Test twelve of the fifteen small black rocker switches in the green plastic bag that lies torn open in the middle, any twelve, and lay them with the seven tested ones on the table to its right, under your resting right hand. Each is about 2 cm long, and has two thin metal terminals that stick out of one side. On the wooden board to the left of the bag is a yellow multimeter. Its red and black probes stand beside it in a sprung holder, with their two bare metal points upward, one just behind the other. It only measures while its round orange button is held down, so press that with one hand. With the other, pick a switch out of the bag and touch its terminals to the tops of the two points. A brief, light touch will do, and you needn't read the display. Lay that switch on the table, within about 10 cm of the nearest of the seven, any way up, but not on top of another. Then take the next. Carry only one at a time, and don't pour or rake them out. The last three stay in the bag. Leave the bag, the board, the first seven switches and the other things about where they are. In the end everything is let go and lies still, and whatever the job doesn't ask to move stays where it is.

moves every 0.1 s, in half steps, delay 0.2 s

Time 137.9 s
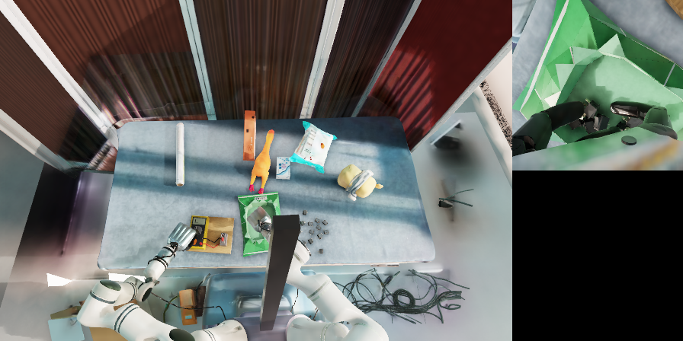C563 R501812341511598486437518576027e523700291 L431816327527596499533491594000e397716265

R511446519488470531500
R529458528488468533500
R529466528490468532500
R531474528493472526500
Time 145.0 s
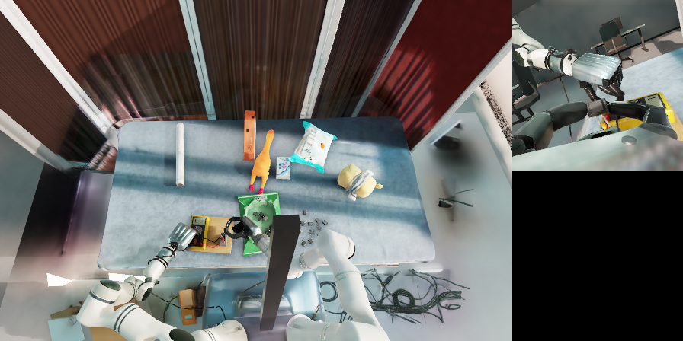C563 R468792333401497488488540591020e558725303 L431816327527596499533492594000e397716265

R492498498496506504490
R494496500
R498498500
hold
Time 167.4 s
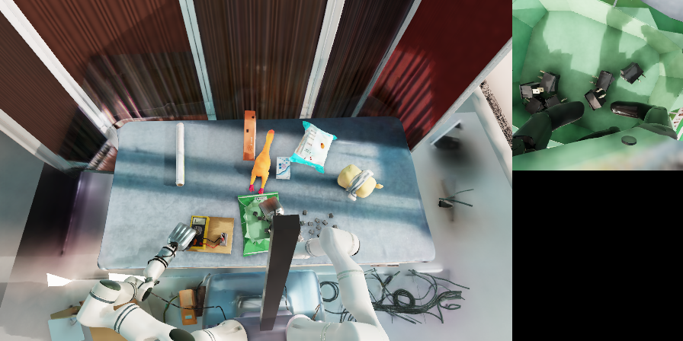C563 R508819357485599492453500588027e561720305 L431816327527596499533492594000e397716265

R500506498
hold
hold
hold
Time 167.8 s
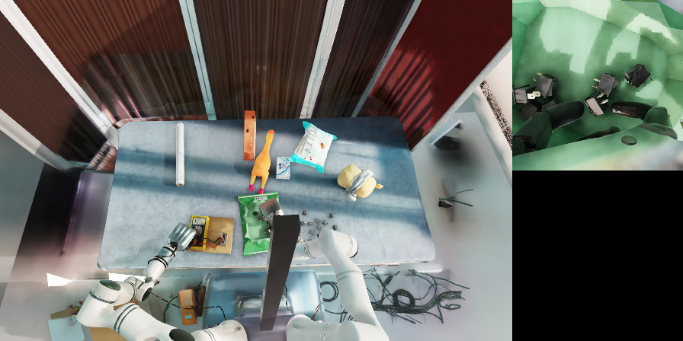C563 R508822356485599492453500588027e560723304 L431816327527596499533492594000e397716265

R500500500500500500474
R500500500500500500474
R500500500500500500486
R500500500500500500486
R500480500500500500486
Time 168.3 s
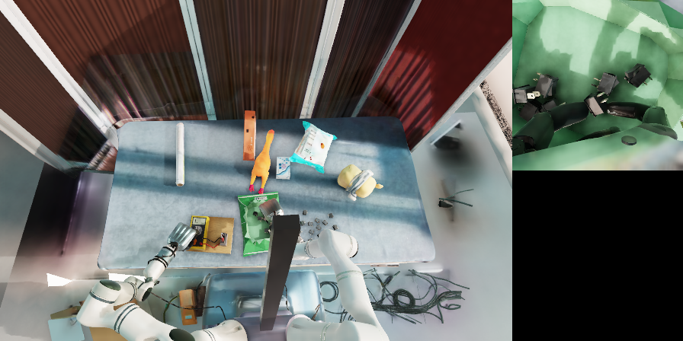C563 R508822356485599492453500588017e560722304 L431816327527596499533492594000e397716265

R500460500
R472432493500490500490
R449418479496480500490
R416426459492468500490
R402440453492462500490
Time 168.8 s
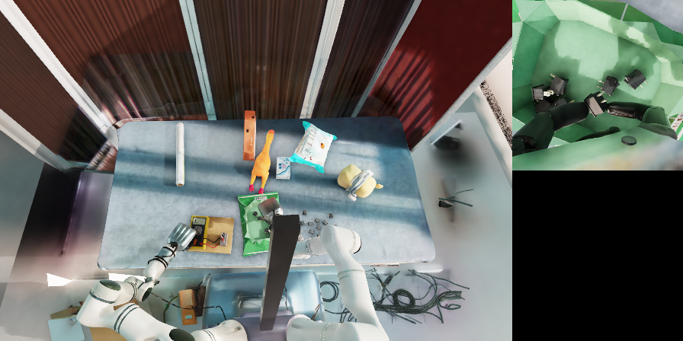C563 R505813354486598489449503586017e560715305 L431816327527596499533492594000e397716265

R393450442490458499490
R395450442490456497490
R406454451492462498490
R416458457494468498490
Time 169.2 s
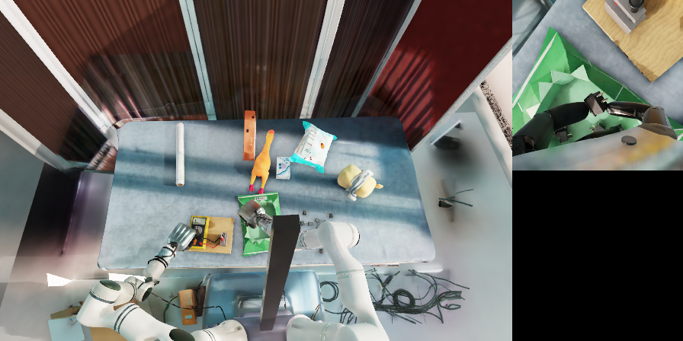C563 R486802343492597479428509569017e555703306 L431816327527596499533492594000e397716265

R432470464496476500490
R442474469496482500490
R461488476496488500490
R469494482498492500490
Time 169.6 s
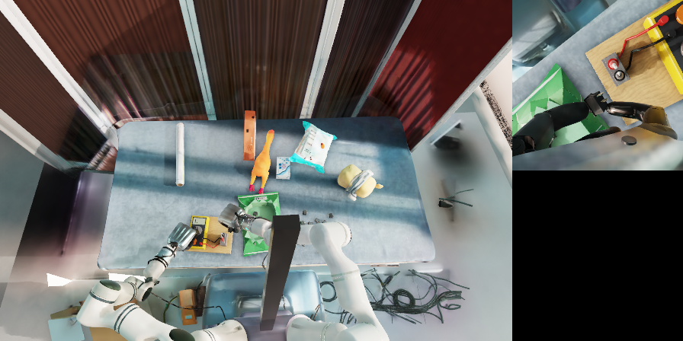C563 R471796336498597474416512552017e549698304 L431816327527596499533492594000e397716265

R484500491
R492498496
hold
hold
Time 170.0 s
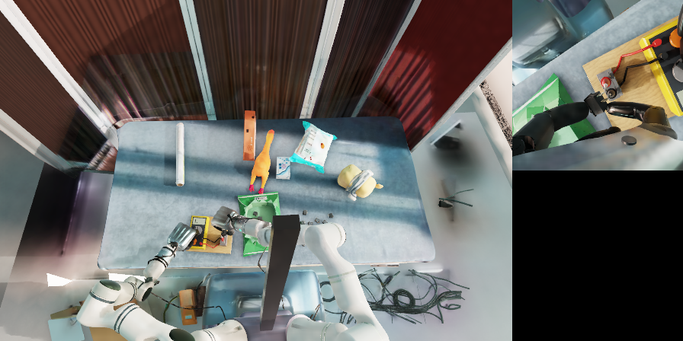C563 R466795333500596473413513548017e546698303 L431816327527596499533492594000e397716265

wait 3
R498500500508496500490
R498502502518492499490
R500506500522490497490
R502508500522490495490
R500506502520492497490
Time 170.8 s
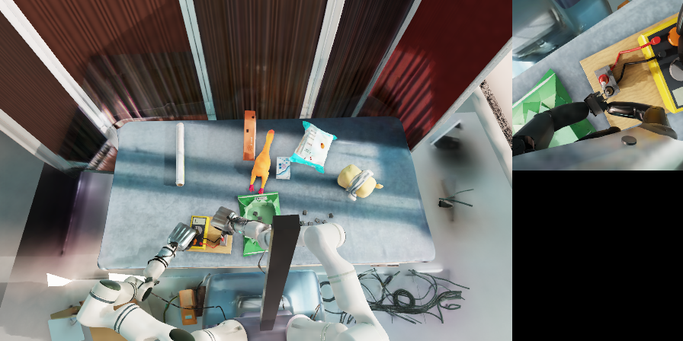C563 R466795333501598480412510546017e545698303 L431816327527596499533492594000e397716265

R500506502520492497490
R500510500512494499490
R500514498
R502516500
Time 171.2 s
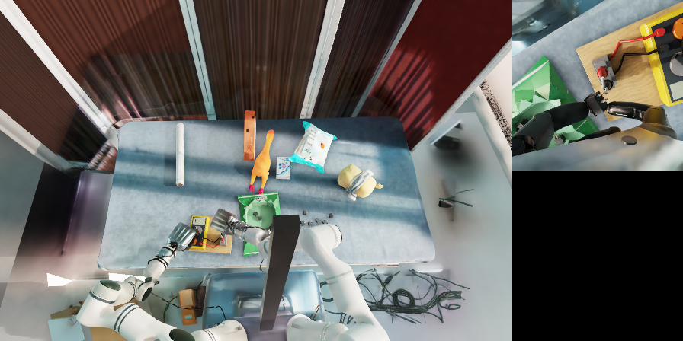C563 R466796334504600494410506542017e543699302 L431816327527596499533492594000e397716265

R500514500
R500510498
R500508498
R500504498
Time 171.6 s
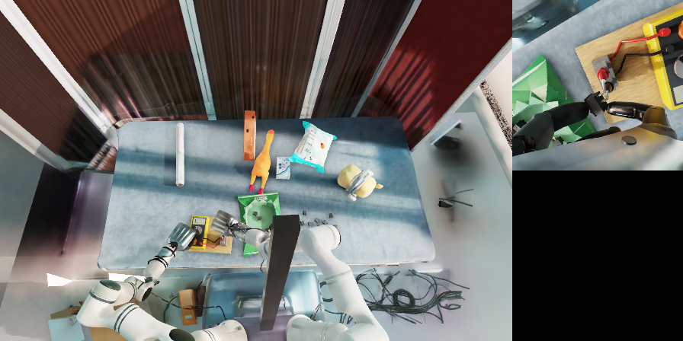C563 R466798334504600495409506541017e543701303 L431816327527596499533492594000e397716265

hold
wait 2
R498502498494500500490
R498502498486500499490
R500498500504500500490
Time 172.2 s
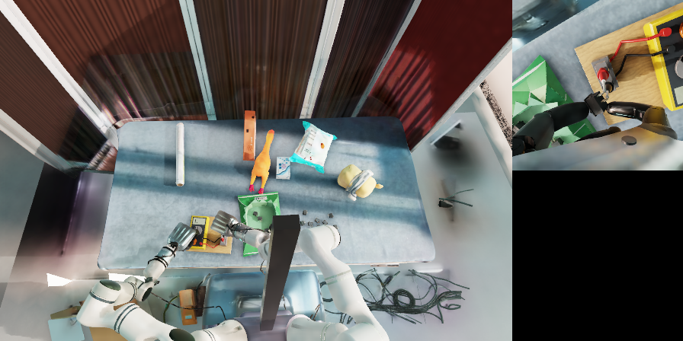C563 R466799333504600494409506542017e543702303 L431816327527596499533492594000e397716265

R502494504526500499490
R510482501520500497490
R518466505506502496490
R563476529502508494490
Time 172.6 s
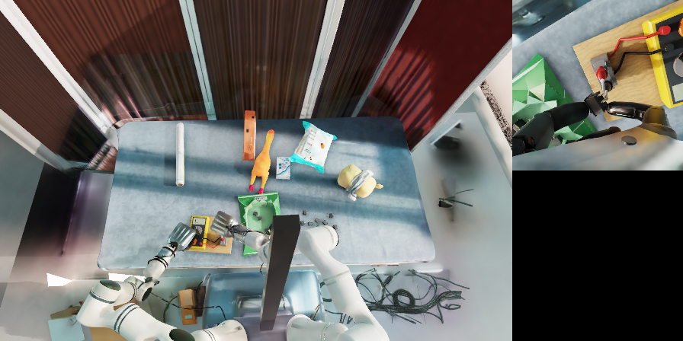C563 R466798333504600500409504542017e542701302 L431816327527596499533492594000e397716265

R600500539503510490490
R626522545501512486490
R626520547501512486490
R628522547501514484490
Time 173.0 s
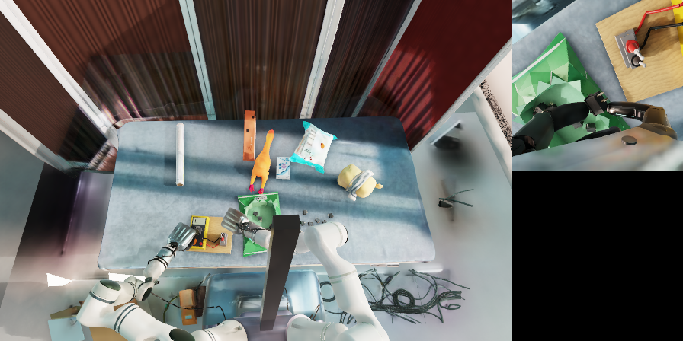C563 R480796338510600501412508546017e547695303 L431816327527596499533492594000e397716265

R628524545499514482490
R628524543499514482490
R630524543501516482490
R630524545501516482490
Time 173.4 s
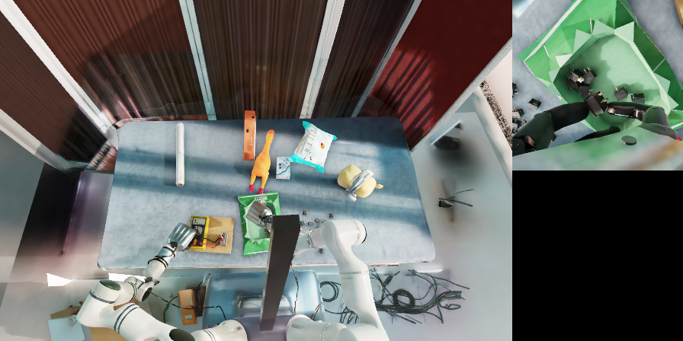C563 R505801346521598500418518554017e558694305 L431816327527596499533492594000e397716265

R628522545499514482490
R628522545501514484490
R628524543501514484490
R622524539499512484490e538514498
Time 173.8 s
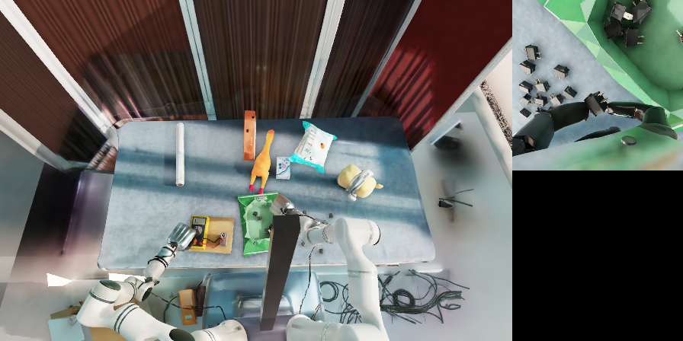C563 R530806355532595497426527562017e567694305 L431816327527596499533492594000e397716265

R614520536499512486490
R596524531501508488490
R581532524500508492490
R544544510498504496490
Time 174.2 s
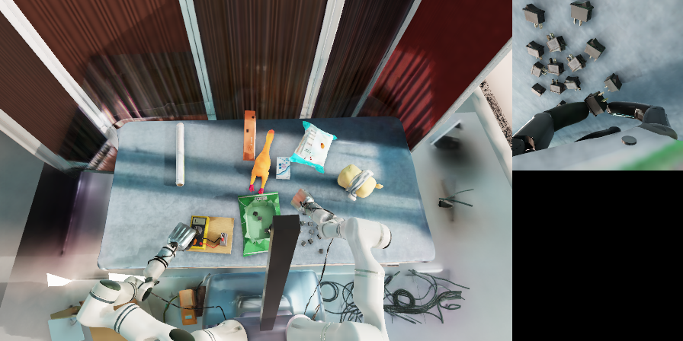C563 R553810363541591494435534568017e575698305 L431816327527596499533492594000e397716265

R518552501
R502542496
R502530496e492526502
R500514500e490512501
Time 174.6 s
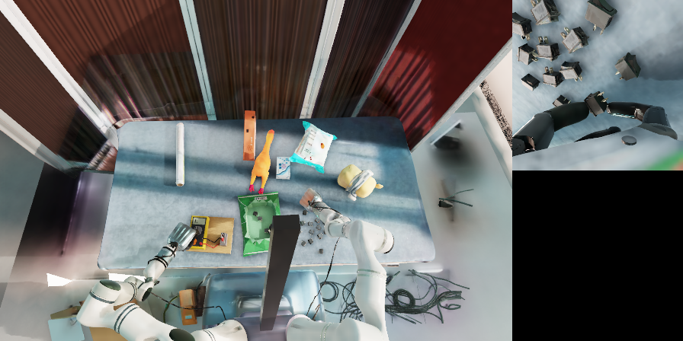C563 R562818366543590493437536569017e579706304 L431816327527596499533492594000e397716265

R500504502
hold
hold
hold
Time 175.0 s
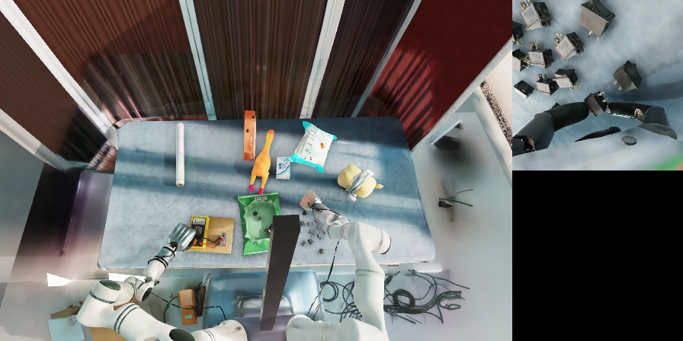C563 R562821366543590492437536569017e578709305 L431816327527596499533492594000e397716265

hold
R500500500500500498520
R500500500500500498520
R500478500500500500516
R500458498
R470438500504504506500
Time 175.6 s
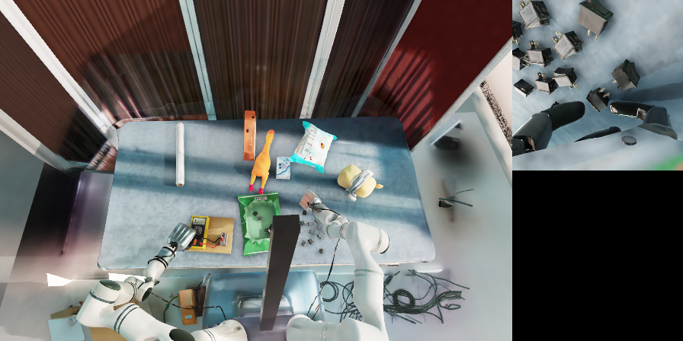C563 R562820365544590492438536569027e577707305 L431816327527596499533492594000e397716265

R440432497503508512500
R402454491503510518500
R382478492505512520500
R371498481505512522500
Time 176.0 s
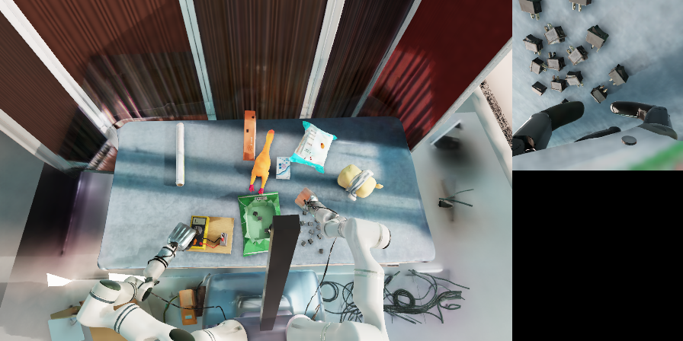C563 R553810364537592492438532572027e572699305 L431816327527596499533492594000e397716265

R371498479505512522500
R371496481503512524500
R369496481503512524500
R385498484503510520500
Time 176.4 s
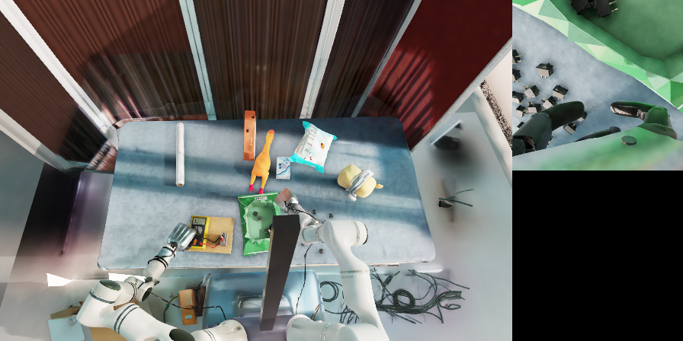C563 R527808361521597492440519578028e558699305 L431816327527596499533492594000e397716265

R395498484503508516500
R420510490503506512500
R436520491501504510500
R468528492500504504500
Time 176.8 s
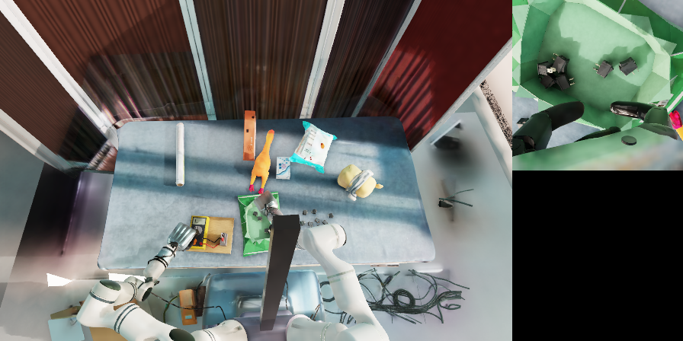C563 R505808358507600494443509582028e545703303 L431816327527596499533492594000e397716265

R486526497
R498516500
R504506500
R504502500
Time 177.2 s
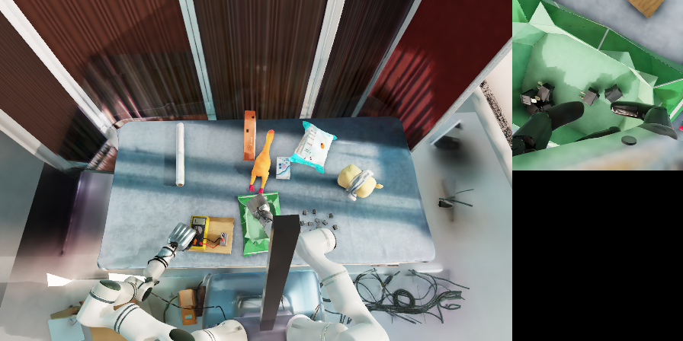C563 R498812357504600494444507583028e541708302 L431816327527596499533492594000e397716265

R506502500
R506502500
R504502500
hold
hold
